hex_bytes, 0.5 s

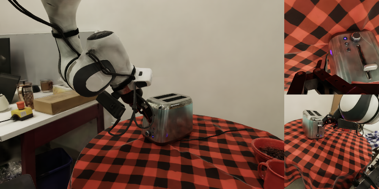R 10 241 597, 34 84 43, -59 -17 79, 88. Camera 390, 0 24 97, 100 -1 0

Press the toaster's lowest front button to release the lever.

7FB7FC7F480980D7F5011
